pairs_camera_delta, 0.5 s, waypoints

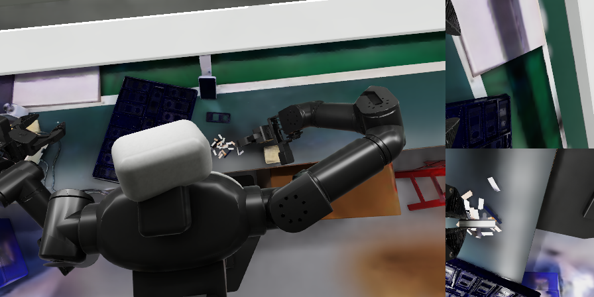R 61 -15 1147, -66 27 70, -69 15 -71, 10. L -581 -106 989, 23 -63 74, 96 27 -6, 92. Camera 1197, 0 -20 -98

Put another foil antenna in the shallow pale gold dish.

R: position x=+110 y=-1 z=+27 rotation rx=+3.3 ry=+29.2 rz=+3.1 grip=-3
